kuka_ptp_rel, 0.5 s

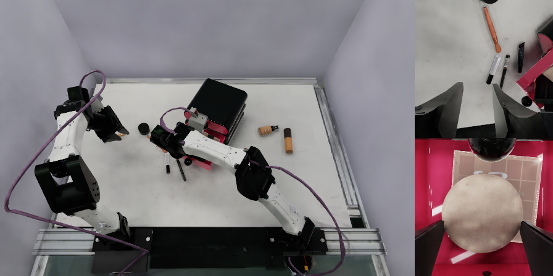R joints 59 138 127 -75 46 83, 333 59 102, 65 -31 -69, -44 -90 -1, 88. L joints 16 95 80 -55 22 -19, 352 332 164, 42 -27 -87, 41 -79 45, 38. Camera -147 7 965, 51 0 -86, 0 -100 0

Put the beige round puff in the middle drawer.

R: PTP_REL {A1 1.62, A2 1.31, A3 13.20, A4 -10.80, A5 1.50, A6 -0.54}
R: GRIP(88.4)
L: GRIP(38.0)
